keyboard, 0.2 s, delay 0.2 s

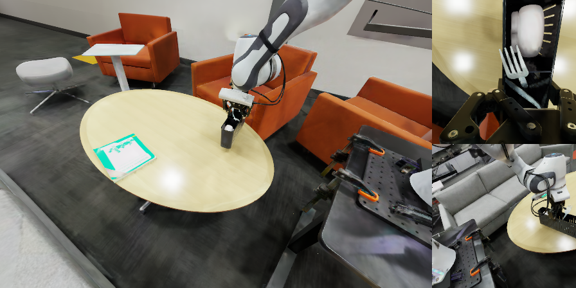R 116 456 643, -1 100 2, -91 -1 40, 62. Camera 585, 3 70 71, 100 -5 0

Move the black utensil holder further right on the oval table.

> f5 w4 x40
